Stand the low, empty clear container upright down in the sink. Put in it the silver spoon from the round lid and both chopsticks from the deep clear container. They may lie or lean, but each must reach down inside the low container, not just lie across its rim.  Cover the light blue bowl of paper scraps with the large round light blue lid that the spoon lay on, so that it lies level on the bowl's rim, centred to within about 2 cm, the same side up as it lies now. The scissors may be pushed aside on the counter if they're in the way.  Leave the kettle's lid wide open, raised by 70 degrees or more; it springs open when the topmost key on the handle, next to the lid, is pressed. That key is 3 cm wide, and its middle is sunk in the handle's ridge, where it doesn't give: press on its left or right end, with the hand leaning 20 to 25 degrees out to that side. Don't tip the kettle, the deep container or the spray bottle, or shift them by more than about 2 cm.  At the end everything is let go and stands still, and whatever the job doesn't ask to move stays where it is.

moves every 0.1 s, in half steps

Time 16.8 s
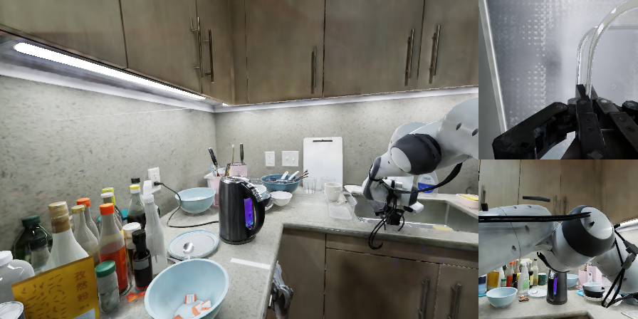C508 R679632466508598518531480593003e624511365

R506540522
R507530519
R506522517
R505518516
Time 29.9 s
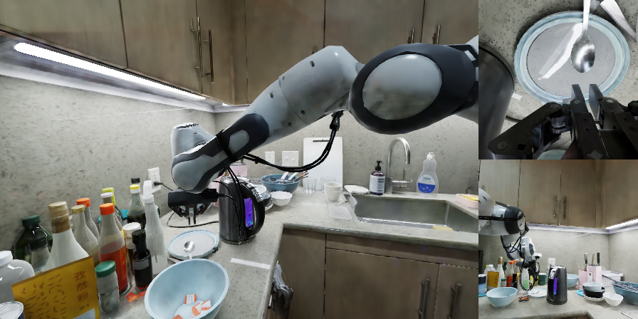C508 R456578410491595531403499474013e559489325

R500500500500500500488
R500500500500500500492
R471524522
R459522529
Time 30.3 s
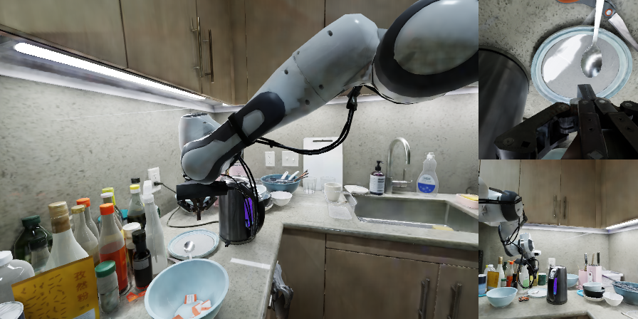C508 R463573405491595530404500473000e565478322

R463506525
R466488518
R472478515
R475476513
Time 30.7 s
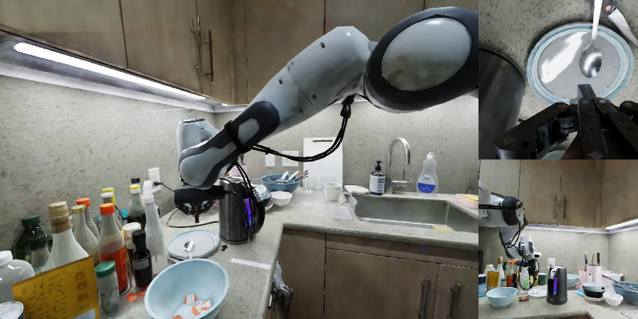C508 R460575406490595531404499473000e563482323

R480480510
R487488506
R494498501
hold
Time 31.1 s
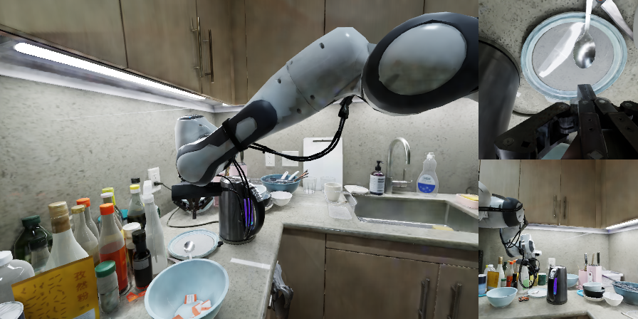C508 R458572408489594532404498473000e562482323

R500504496
R501502495
R502498496
R502498496
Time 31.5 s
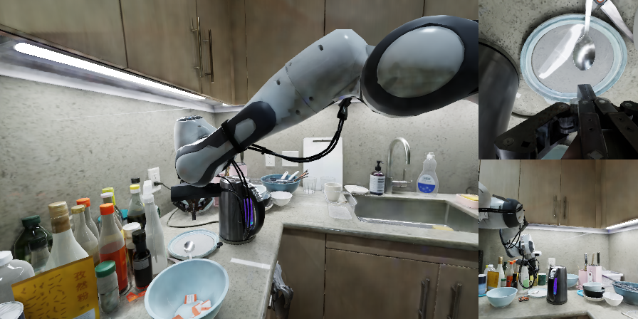C508 R458573408490594531404498473000e562483323

R503498498
R503498498
R495520503497498499540
R487544506495498496540
R472580512492496495540
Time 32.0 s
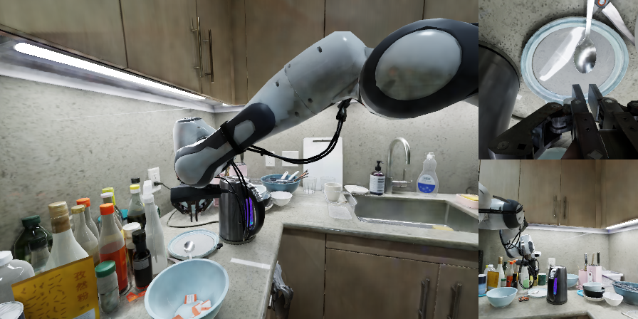C508 R458575407491595530404500473016e561485324

R459608520490494495539
R455628530489494497530
R456636536491496501522
R464618541495496503513
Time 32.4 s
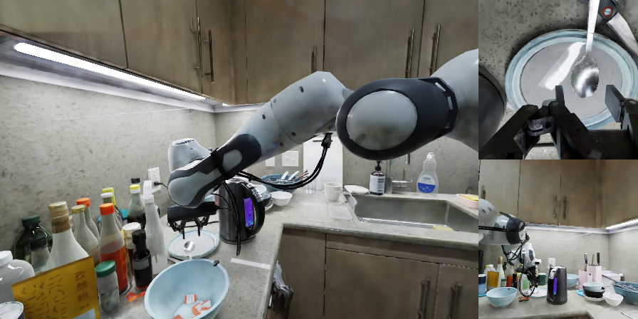C508 R454593409494596526404502471049e555499328

R471596537
R477568531
R480546524
R483526518
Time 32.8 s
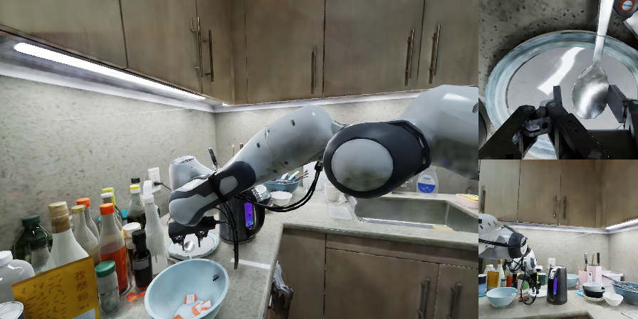C508 R452604412494596526405502470051e553511331

R486512511
R490504506
R493500504
R495502503
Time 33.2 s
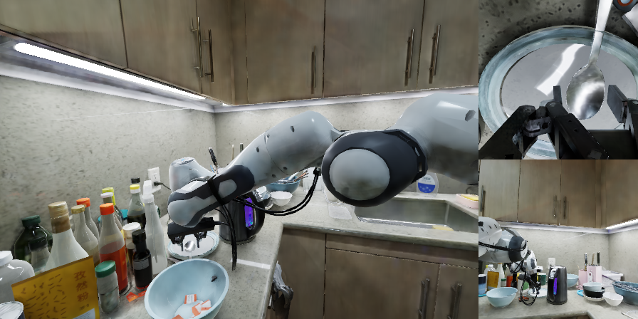C508 R451605413493596526405501470051e553515331

R498502504
R499504503
hold
hold
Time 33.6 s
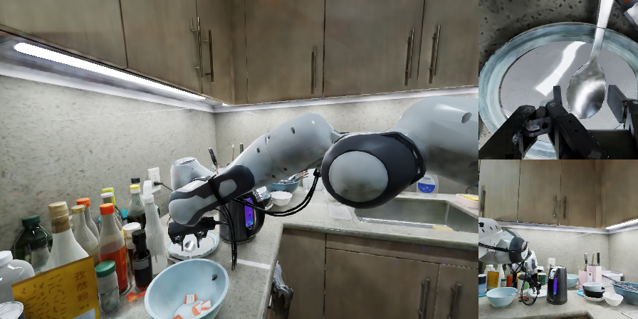C508 R451605414492596525405500470051e553516332

hold
hold
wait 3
R500500500500500500460
R500502500500500500460
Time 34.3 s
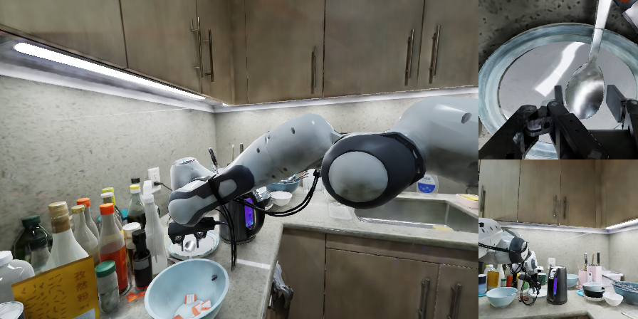C508 R451605414492596525405500470044e553516332

R500502500500500500460
R502504499499500498461
R502504499499500498462
R502504499499500498462
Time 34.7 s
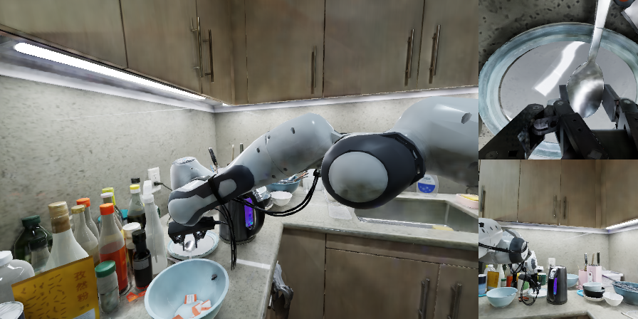C508 R451605414492596525405500470039e553516332

R502504499
R502504499
R502504499
R502504499
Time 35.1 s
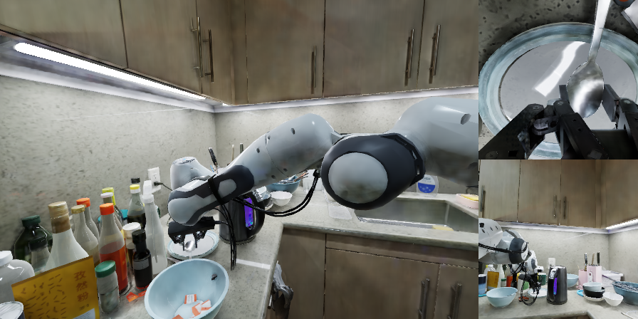C508 R451605414492597525405500470039e553516332

R502504499
R502504499
R502504499
R502504499
R502504499
R502504499
R502504499
R502488499
R503470501
R504452500
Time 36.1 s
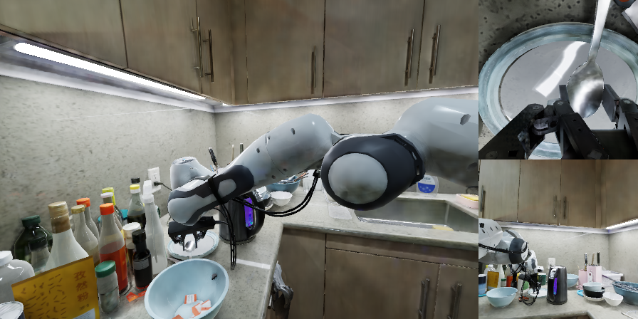C508 R451605414493597524405500470039e553516332

R507436500
R511408498
R517386497
R525372492
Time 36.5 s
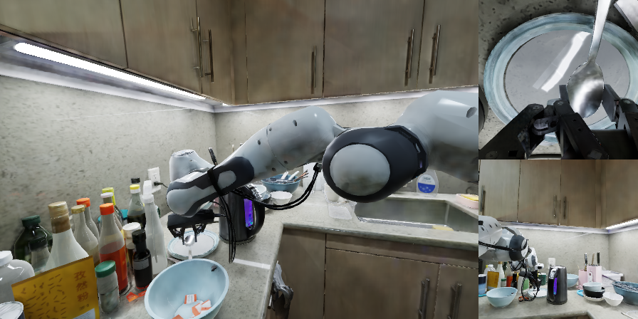C508 R451599414492597525405500469039e553513332

R535366488
R537382487
R537402487
R530432489
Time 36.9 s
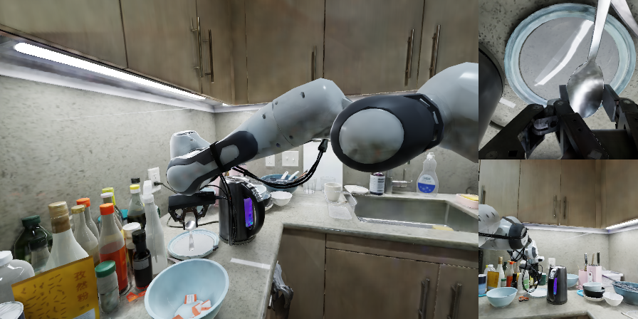C508 R453584414492597525405500470039e556502330

R524456490
R520470490
R516476492
R513474494
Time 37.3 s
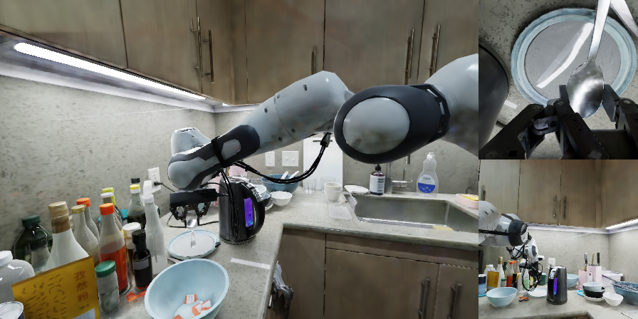C508 R454582413493597524405501470039e557499330

R510472497
R508480498
R507494496
R505506497
